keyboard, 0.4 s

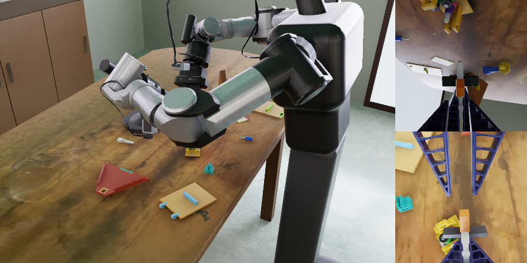R -43 646 1219, -24 69 -68, -86 17 47, 7. L -69 628 1175, 45 70 56, -86 18 48, 21. Camera 788, 0 51 86, 100 0 0

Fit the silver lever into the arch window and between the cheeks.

R> x7 L> d6 f10 w8
